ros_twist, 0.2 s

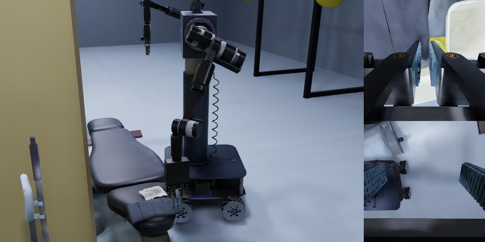R 350 -502 405, 1 1 -100, -3 -100 -1, 84. L 196 860 27, 0 0 -100, -97 -23 0, 9. Base. Camera 242 2210 888, -5 -94 -34, -100 5 0

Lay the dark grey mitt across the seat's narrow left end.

right_twist: {linear: {x: 0.000, y: 0.000, z: 0.000}, angular: {x: 0.00, y: 0.00, z: 0.00}}
right_gripper: {position: 0.084}
left_twist: {linear: {x: 0.000, y: 0.000, z: 0.000}, angular: {x: 0.00, y: 0.00, z: 0.00}}
left_gripper: {position: 0.048}
cmd_vel: {linear: {x: 0.000, y: 0.000}, angular: {z: 0.00}}
